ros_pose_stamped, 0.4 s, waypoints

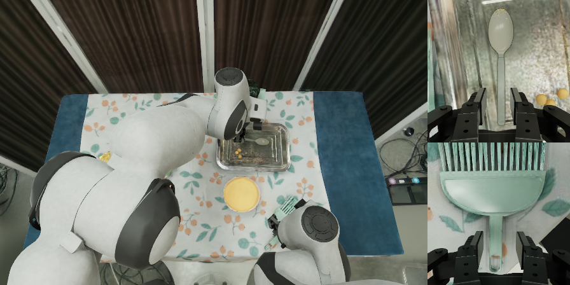R 313 -160 47, -1 0 -100, -62 -78 1, 34. L 637 0 38, 0 -19 -98, -100 1 -1, 25. Camera 221 25 911, 39 7 -92, 17 -98 -1
right_pose: {position: {x: 0.3129, y: -0.1605, z: 0.0467}, orientation: {x: 0.944, y: -0.331, z: -0.004, w: 0.003}}
right_gripper: {position: 0.0340}
left_pose: {position: {x: 0.6368, y: 0.0003, z: 0.0378}, orientation: {x: 0.702, y: -0.706, z: 0.069, w: 0.066}}
left_gripper: {position: 0.0254}

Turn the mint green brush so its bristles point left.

right_pose: {position: {x: 0.3179, y: -0.1581, z: 0.0191}, orientation: {x: 0.943, y: -0.332, z: -0.001, w: 0.000}}
right_gripper: {position: 0.0345}
left_pose: {position: {x: 0.6081, y: 0.0442, z: 0.0911}, orientation: {x: 0.776, y: -0.627, z: 0.053, w: 0.055}}
left_gripper: {position: 0.0775}
